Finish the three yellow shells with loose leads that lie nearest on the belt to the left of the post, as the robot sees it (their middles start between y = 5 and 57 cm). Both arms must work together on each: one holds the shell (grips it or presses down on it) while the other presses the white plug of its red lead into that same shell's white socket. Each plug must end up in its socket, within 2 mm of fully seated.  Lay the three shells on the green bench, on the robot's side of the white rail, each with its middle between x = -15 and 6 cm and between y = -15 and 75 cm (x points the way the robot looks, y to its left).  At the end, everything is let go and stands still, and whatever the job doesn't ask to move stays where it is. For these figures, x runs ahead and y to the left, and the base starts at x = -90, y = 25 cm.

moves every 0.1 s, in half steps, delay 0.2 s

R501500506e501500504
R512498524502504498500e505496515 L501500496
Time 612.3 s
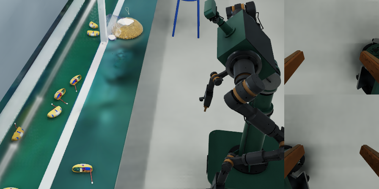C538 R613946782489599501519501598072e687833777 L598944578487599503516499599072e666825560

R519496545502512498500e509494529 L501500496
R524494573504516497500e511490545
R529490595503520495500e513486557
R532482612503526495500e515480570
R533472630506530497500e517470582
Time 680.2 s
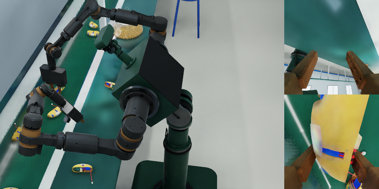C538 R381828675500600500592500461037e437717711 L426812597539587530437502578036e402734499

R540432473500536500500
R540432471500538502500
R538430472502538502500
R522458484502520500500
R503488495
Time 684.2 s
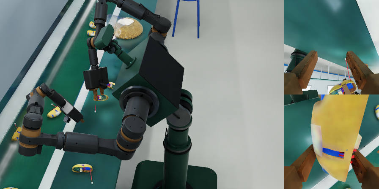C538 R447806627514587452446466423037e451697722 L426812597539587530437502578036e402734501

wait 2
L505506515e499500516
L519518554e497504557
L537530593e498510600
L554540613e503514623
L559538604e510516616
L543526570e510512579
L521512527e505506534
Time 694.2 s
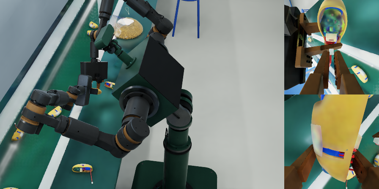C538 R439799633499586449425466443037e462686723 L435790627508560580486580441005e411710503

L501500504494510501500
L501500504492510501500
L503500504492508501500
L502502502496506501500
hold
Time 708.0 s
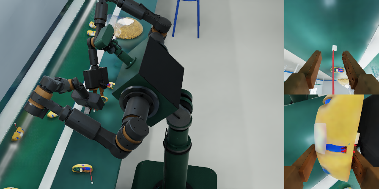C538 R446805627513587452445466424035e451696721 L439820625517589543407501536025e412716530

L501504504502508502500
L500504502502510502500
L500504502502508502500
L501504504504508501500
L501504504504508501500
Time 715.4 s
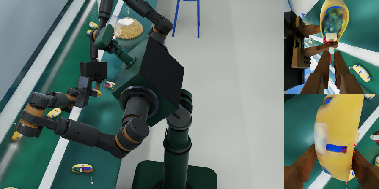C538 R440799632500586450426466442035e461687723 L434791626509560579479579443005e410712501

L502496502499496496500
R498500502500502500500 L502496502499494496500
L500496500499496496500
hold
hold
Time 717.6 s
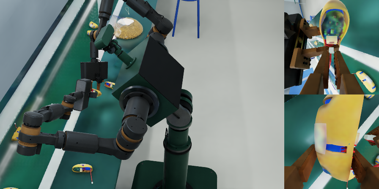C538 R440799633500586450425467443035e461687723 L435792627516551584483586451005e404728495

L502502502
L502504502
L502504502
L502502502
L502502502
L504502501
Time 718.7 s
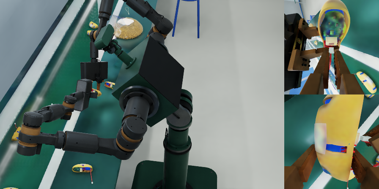C538 R440800633500587450425467443035e461687723 L435793628516551585483586452005e404729496

L504504501
L504502501
L502502502
L504502499
L504502499
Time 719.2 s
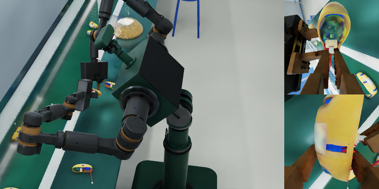C538 R440800633500587450425467443035e461687723 L436793628516551585483586452005e404730497

L504502501
L504502501
L504504501
L504502501
L504502501
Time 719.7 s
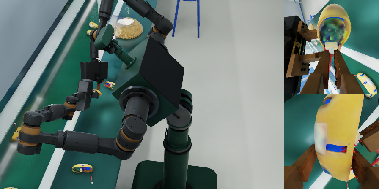C538 R440800633500587450425467442035e461687723 L437794629515551585483586452005e404730497

L500500500
hold
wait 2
L500500500500500500514
L498500498500500500507
L497498496
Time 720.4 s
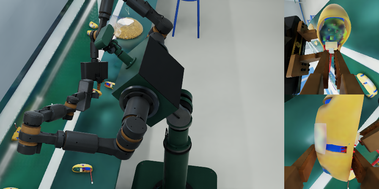C538 R440800633500587450425467442035e461687723 L437794629515551585483586452008e404730498

L497498496
L496498499
L496498499
L495498497
L495498497
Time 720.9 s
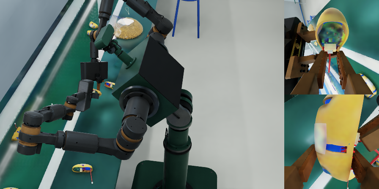C538 R440800633500587450425467443035e461687723 L437794628516551584483586451012e404730497

hold
hold
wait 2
L501492504
L503484508
L503490506
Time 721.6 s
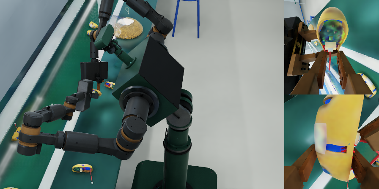C538 R440800633500587450425467443035e461687723 L437793628516551585483586452012e404730497

hold
L502502502
L504502501
L504502501
L504502501
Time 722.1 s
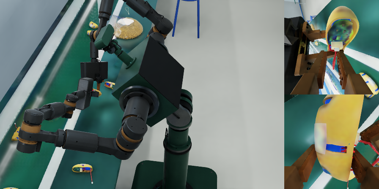C538 R440800633500587450425467443035e461687723 L437792629516551585482586452012e404728498

L504502501
hold
hold
hold
hold
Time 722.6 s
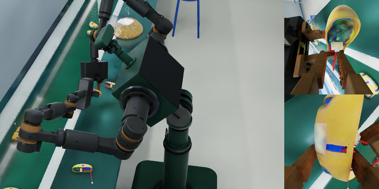C538 R440800633500587450425467443035e461687723 L437792629515551585482586452012e404728497

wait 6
L491488483500500500510
L484476466500500500510
L477468459
L477468459
L484480476
L493494493
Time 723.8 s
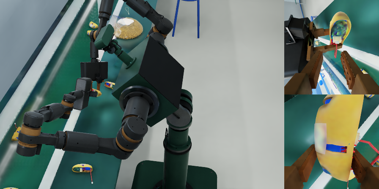C538 R440800633500587450425467443035e461687723 L435787623516551585483586452022e406725491

hold
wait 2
R503518516507498503500e501496492
R511560559521488507500e500496476
R526602611536476508500e495496458
R536616646544470507500e494498448
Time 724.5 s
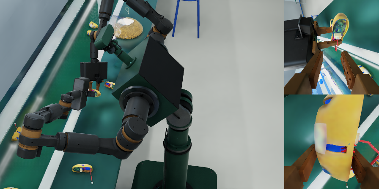C538 R439803636499588453427467440035e461686722 L434785621516551585483586452022e408724487

R543604657545468503500e494500448
R542574637538472500500e495500456
R528542589524482498500e497500470
R512516535508494499500e500500488
R503502508
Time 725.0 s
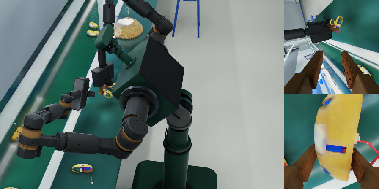C538 R449827671503599487447491416035e460686711 L434785620516551585482586452022e408724487

hold
hold
hold
R500506500502500502500 L499506496502512510514
R500512500504500501500 L499510492503524518514
R500510502 L495506495502516510506
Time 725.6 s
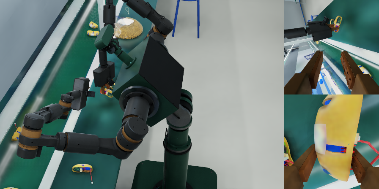C538 R449828673503599489448492415035e460686709 L434786620517551584480586452026e408724487

R500508500504500501500 L495506497502514510500
R498510500 L497508494502520514500
R498508502504498501500 L497506494502516512500
R500508502 L495506495502514512500
R500508500504500499500 L497506494502516512500
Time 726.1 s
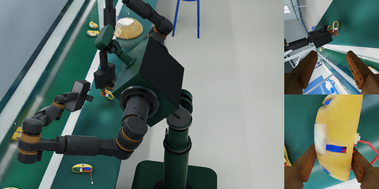C538 R450831673502600492448495415035e460686701 L434788618526552581461583459036e406728485

R500508500 L497506494502516510500
R500506498502500502500 L497504496501512508500
R500506500 L497504496501510508500
R500506502 L497504496501512508500
R500506502502500500500 L497504496501510508500
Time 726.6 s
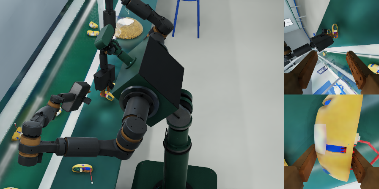C538 R449833673501600495448496414035e459687695 L434790617531554578448579467036e406731485

R500504500 L497504496501508506500
R500504500502500502500 L500504498501508506500
R498504500 L500504498503508506500
L500502498501506504500
R500502500502500500500 L498502498501506504500
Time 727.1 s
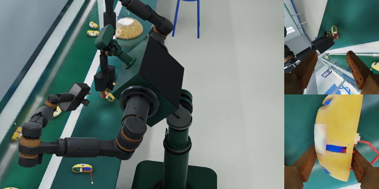C538 R449834673501600496449497414035e460687691 L433791616535555576440576473036e405732485

R500504500 L498502498501506506500
R500506500 L500504498501508506500
R502504500502500500500 L499504496501508506500
R500504502 L497502496501508506500
R500504500502500502500 L498502498501508506500
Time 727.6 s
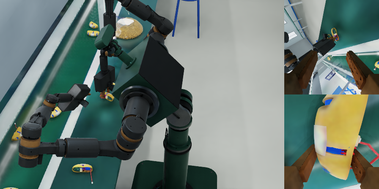C538 R449835673500600498448498414035e460687689 L433791615537556574435573477036e405734486

R500504500 L498504498501508506500
hold
hold
hold
hold
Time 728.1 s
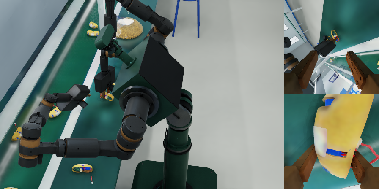C538 R449835673499600499449499414035e461688686 L433792615539557572431570482036e405734486

R502502500500500500516
R500502500500500500516
R500502500500500498509
hold
hold
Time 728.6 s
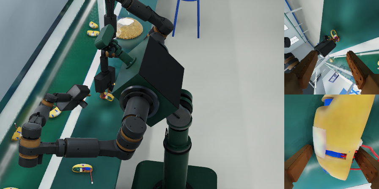C538 R449836673500600499448499414050e461688686 L433792615539557572431570482036e405734486

hold
R500456500
R500412500
R475406482498518502510
R453418471498534500510
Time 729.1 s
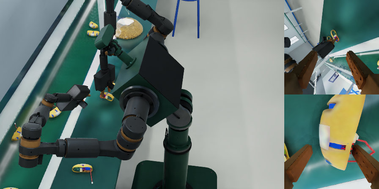C538 R449830674501600500448501414050e461686693 L433792614539557572431570482036e405734486

R466454477498520500500
R490488489
hold
hold
hold
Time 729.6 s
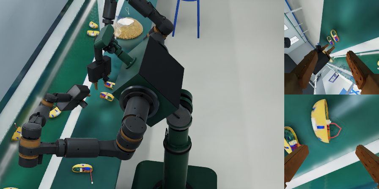C538 R443816670500600499437499423060e465681709 L433792615539557572431570482036e405734486

hold
R494502503500502500500e496502503
R478504504502510502500e493506495
R461506506504522501500e486510486
R444508507507532503500e480514477
R428508508509540505500e475520470
R420510505511544504500e470526464
R413510500509550505500e467530459
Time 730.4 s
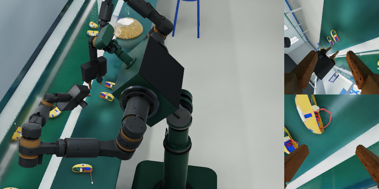C538 R434817672498600504423501437060e462683706 L433792615539557572431570482036e405734486

R412508492507556507500e468532454
R410504484507558507500e468536452
R415504473503558508500e468540451
R417502463499558508500e471540448
R424500454499558506500e475542447
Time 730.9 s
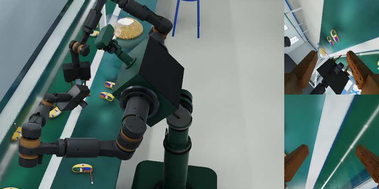C538 R410818670497599512401499484060e454691694 L433792615539557572431570482036e405734486

R432498444497556507500e478544449
R441496435493552505500e482540450
R450494431490548504500e484540454
R458494430488542504500e489536457
R467492432488536502500e492534463
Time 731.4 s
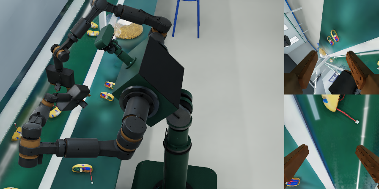C538 R392817656498600509407495537060e448702681 L433792615539557572431570482036e405734486

R474490439490530500500e493530467
R480492449492524499500e494526473
R485496460494518499500e497518480
R494498477496510501500e498510490
R499500492e500502498
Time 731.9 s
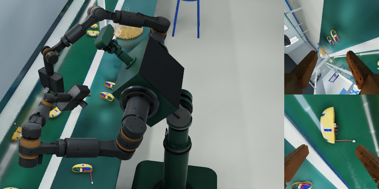C538 R385815641499600500422499563060e447709673 L433792615539557572431570482036e405734486

hold
hold
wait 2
R502510502500498498500 L499508494501512508500
R504520501 L496516486503526518500
R504524501500496500500 L494518485503530520500
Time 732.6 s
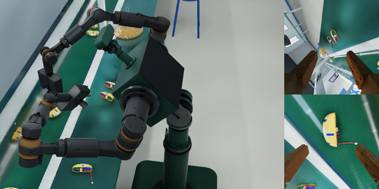C538 R385815639499600499424500565060e446710672 L433792614540558571429569484036e405734486

R506522501 L494518485503528520500
R507522503500496500500e490508514 L494520485503528522500
R505524503500494498500e488510514 L494520485503530522500
R506524501 L494518487503530520500
R507524503500496500500 L494518487503528520500
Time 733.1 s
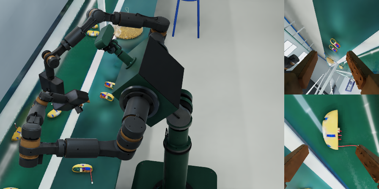C538 R386820639499600499421500562060e445712673 L431797610546564561416554507036e404737489

R505522503 L494518485503528520500
R507522503500496500500 L494518485503530520500
R505522503 L492520487503530522500
R505522503500496498500 L494518487503528520500
R502514502 L497510492502516512500
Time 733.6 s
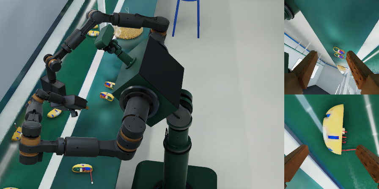C538 R387826639499600499420500560060e444714673 L430802605549572550413536533036e403738493

R502514500 L497510492502514510500
R502516502 L496514488502520514500
R502516502 L496512490502518514500
R500514502 L497510492502516512500
R500514500 L497510492502516512500
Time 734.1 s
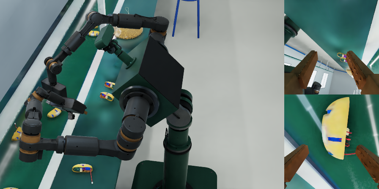C538 R387830640500600498419501558060e443716673 L429806602548577542417524550036e402737495

R502512500 L497510492500516510500
R502510500 L497508494500514510500
R500510502 L497508494502512510500
R500510500 L497508494501510508500
R500510500 L497506494501510506500
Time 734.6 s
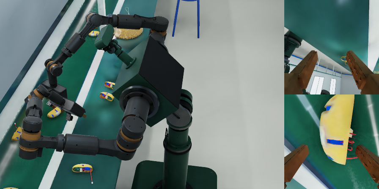C538 R388833640500600498419501558060e442718673 L427808600545582537423515562036e402736498

R500508500 L499506496501510506500
R500508502 L499506496501508506500
R500508500 L499506496501508506500
R500504500 L499504496501506504500
R500504500 L498502498501504504500
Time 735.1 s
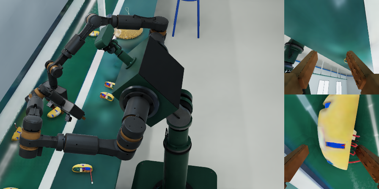C538 R388835640500600498419501558060e441719673 L427810599543584534428509568036e402736498

R500506500 L498504498501506504500
R500506500 L499504496501506504500
R500504500 L499504496501506504500
R500506500 L498504498501506504500
R500506502 L498504498501506504500
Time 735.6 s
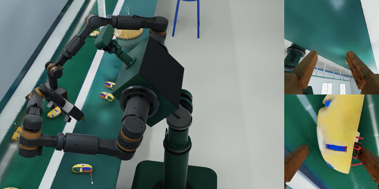C538 R388836640500600498419501558060e441720673 L427811598541585532431506572036e402736499

R500506502 L500504498501506504500
R500504500 L499504496501506504500
R500504500 L499504496501506504500
R502506500 L500504498501506504500
R502506500
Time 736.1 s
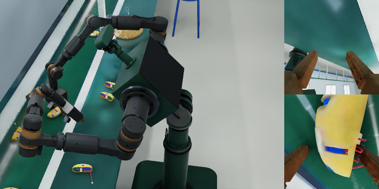C538 R388837640500600498419501558060e441720673 L426812597540587530435503576036e402735499

R500502502
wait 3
R500502500500498500494
R500502500500498500494
R500500500500500500487
R500500500500500500487
